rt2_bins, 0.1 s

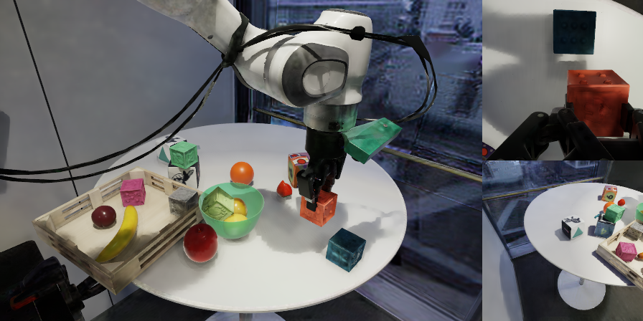R 641 -241 129, 1 -2 -100, -100 -2 -1, 45. Camera 185 -485 494, 61 63 -48, 72 -69 0

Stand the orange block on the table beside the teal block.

0 128 128 118 128 128 128 239
